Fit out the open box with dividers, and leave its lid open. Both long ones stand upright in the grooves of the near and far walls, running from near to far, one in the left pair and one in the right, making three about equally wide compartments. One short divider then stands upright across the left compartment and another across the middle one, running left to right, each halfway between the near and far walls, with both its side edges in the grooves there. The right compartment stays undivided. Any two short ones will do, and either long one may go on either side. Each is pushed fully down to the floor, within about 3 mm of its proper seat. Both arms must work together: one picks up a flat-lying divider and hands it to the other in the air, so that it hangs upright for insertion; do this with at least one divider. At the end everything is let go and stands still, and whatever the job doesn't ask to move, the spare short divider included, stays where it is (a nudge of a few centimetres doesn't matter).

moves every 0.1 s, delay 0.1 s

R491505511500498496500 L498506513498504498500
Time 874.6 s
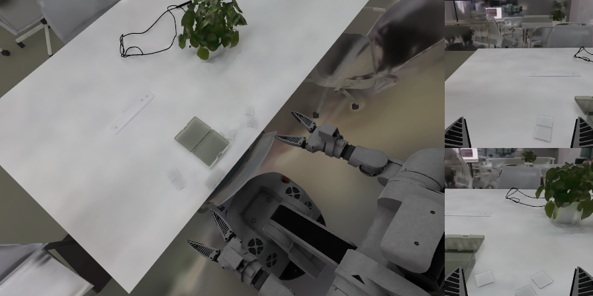C573 R566722341427537557562500579119e680671228 L483717244426533558562501579119e610669139

R482510522501496491500 L495512525496509495500
R474508527502495490500 L493511533495511495500
R481501518502497495500 L495504523498507498500
R482501520502496495500 L495504524498507497500
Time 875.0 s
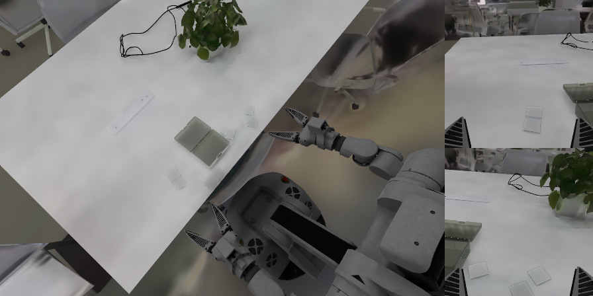C573 R560727347429546554558493581119e676689240 L482722252434541563569501572119e600682140

R481508524501495491500 L495511528496510495500
R475507529502495490500 L493510534496512496500
R482501520502496495500 L494504522498507498500
R484501517501496494500 L494506522497507497500
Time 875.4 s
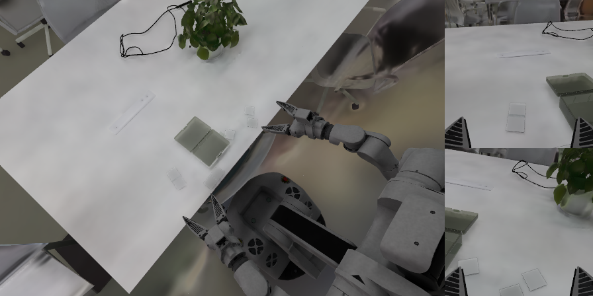C573 R553730356432553551552486584119e667706260 L480726262445547568578500563119e583696143

R484508518499495491500 L494512529496510495500
R480506520499495490500 L491511532496511496500e431521516
R486503513500495494500 L492511530493512498495e427511515
R495500506499496494500 L493507515494507500495
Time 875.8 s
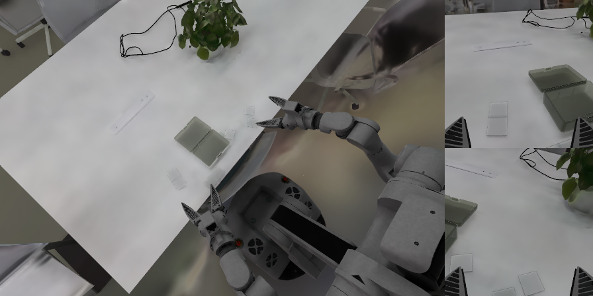C573 R547734362435561546545482588119e659713281 L479731273458554572586498552118e563704148

R500499503497499493500e518475588 L496500506498503500491
R501501504495500486500e507460617 L501508513495506499491
R503501504493498480500e497442637 L504514515488510501491
R509499506491497474500e491419650 L504512512484511504491
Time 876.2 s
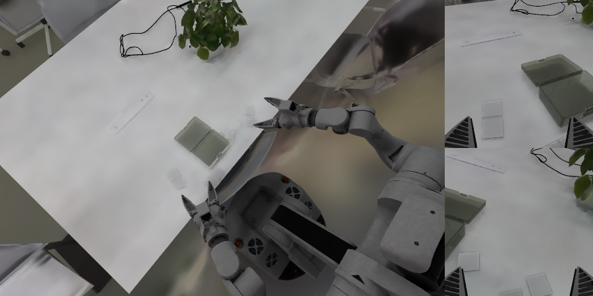C573 R544736360435565540539483590119e660710298 L479735278465560572590501544104e547704151

R514496509489496470500e485394656 L500511505482510506491e407442494
R523497514487496465500e476373653 L500515503479511507491e402432506
R533496525487498461500e461370640 L498516501477513508491e401426520
R541492538488501459500e448377620 L493514499476513509491e407423533
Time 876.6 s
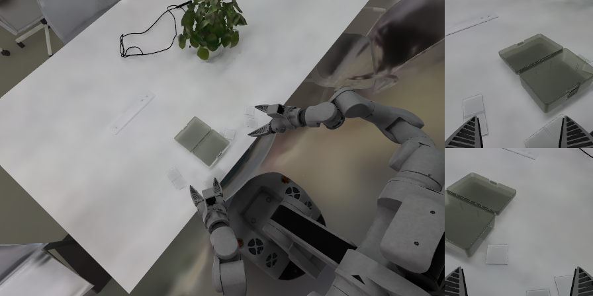C573 R536740349440576524523488597119e657698324 L486740284474571565595508529089e521691152

R546483557494507466500e461393588 L481504496483507509491e436438525
R542474565498511476500e478412560 L470491496493501508491e468457510
R531470561501511486500e493433537 L480490500500499504491
R514473544500506489500e479456525 L499503503494505502491
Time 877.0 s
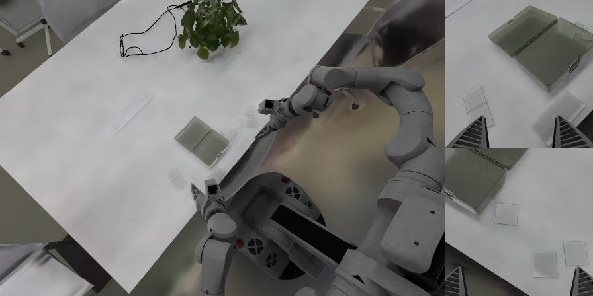C573 R545742352466593514517491598119e645676348 L484743283474580554596520518074e499672160

R500485519495498488500 L506511506487510502491e468476538
R487483512498497495500 L499503512487513504492e459458547
R484479512 L486494515488512506500
R495493502 L489493517489512504500
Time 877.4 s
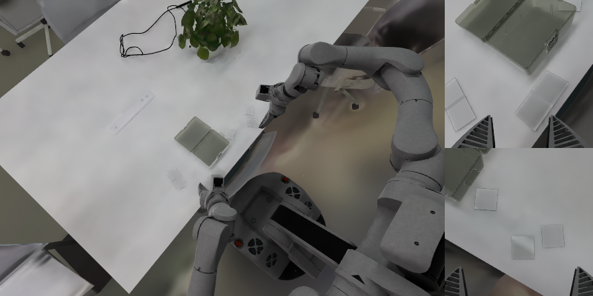C573 R548738360479597511517493598119e637664355 L490752283482589541598520498062e489663173

Re502488503 L491493519489513504500
Re503486503 L493495519490514503500
R495492507 L495495520490514502500
L500498518489515500500
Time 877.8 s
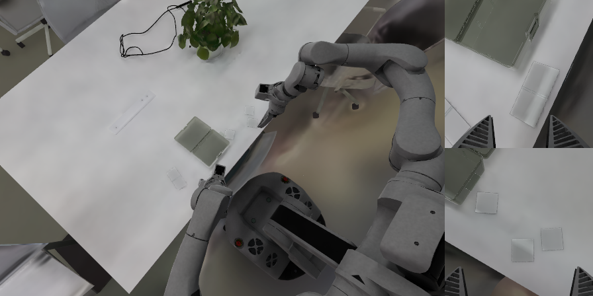C573 R547737360478597511517492598119e637661356 L491755286488596527595519476061e480647193

R502503499 L502501518489515500500
R502502499e503487502 L501497514494509500500
Re503485503 L504500510495508499500e505473530
R495492505 L504505507493509498500e508469534
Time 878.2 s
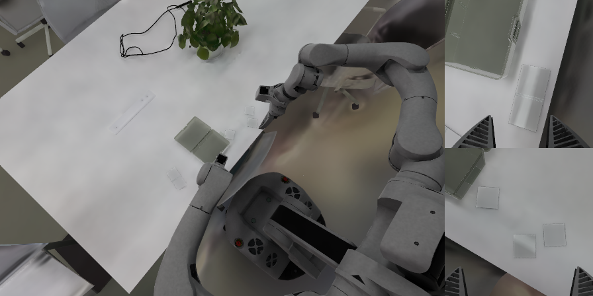C573 R548738359479597511517493598119e638660356 L493758288493599515590513458061e480636210

L501497516495510499500
R501503499 L500497513498506500500
R501502499e502488502 L502500508498505499500
R501501499e503486502 L502503504497505498500e510481521
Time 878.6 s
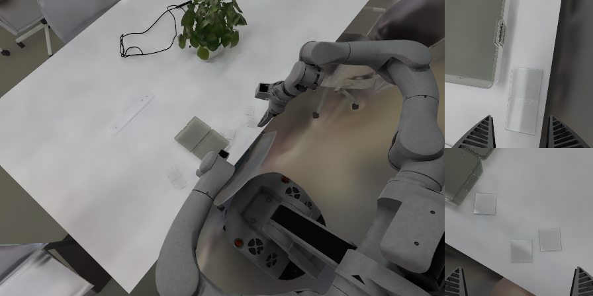C573 R548738360479597511517493598119e638657357 L493759291496600508585507448061e482627221

R495492504 L503502506497505498500e512479524
L501497512498505499500
R502503498 L502500509497505499500
R502503499 L502502506496505499500
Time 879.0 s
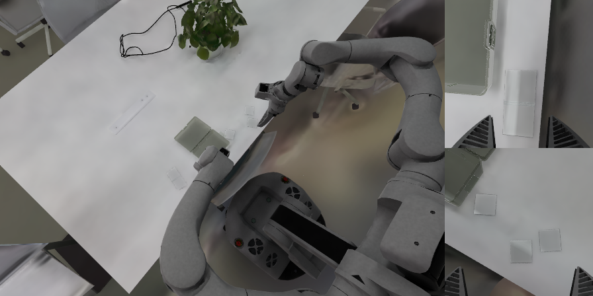C573 R547737360478597512517492598119e638655357 L495760292499600503582502442061e486622228

R501502499e501491501 L502501504498504500500
Re501491501 L501499503
R496494503
hold
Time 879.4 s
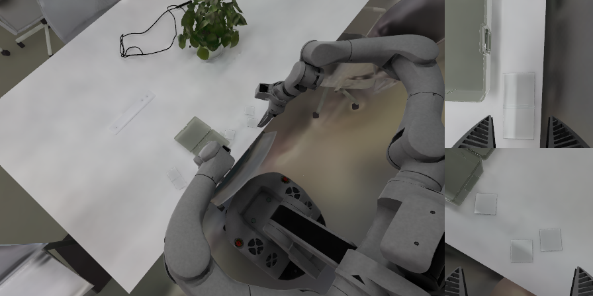C573 R547737360478597512517492598119e639653357 L495761293500600500579500439061e488621232

R502503499
R501502499
hold
hold
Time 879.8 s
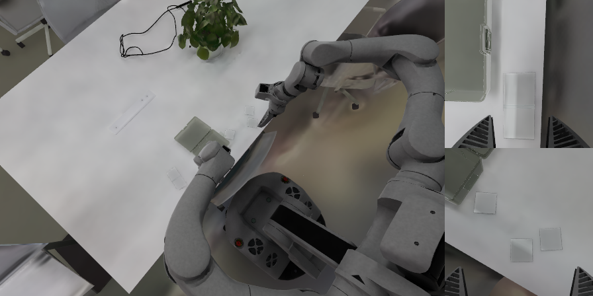C573 R547737360478597511517492598119e639653357 L495761293500600500579500439061e488621232

hold
hold
R489498490497503505495
R477495480494506510495
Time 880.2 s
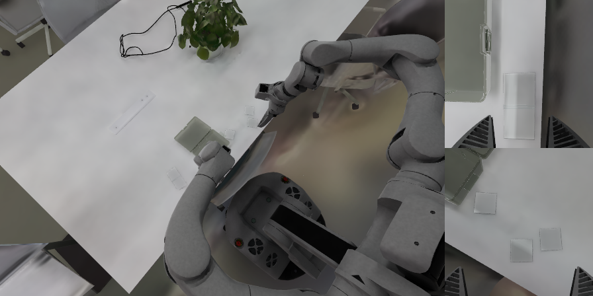C573 R546737359477597511518493598118e639653357 L495761293500600500579500439061e488621232

R480496483495506509491
R480496483495506509491
R476495478493507511491
R481496482494506508491
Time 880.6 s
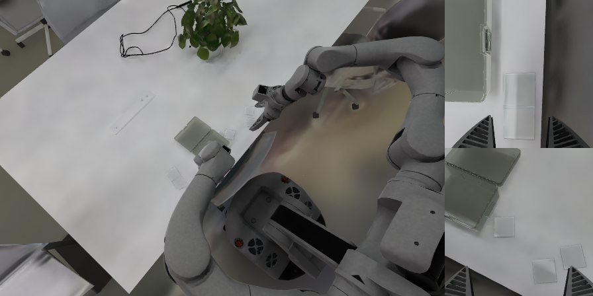C573 R537735352464593506526504596104e643653356 L495761293500600500579500439061e488621232

R481497483494506508491 Le503494503
R475495478492507510491 Le504493504
R480496482493506508491 L499498503
R480496482493506509491 L500502502
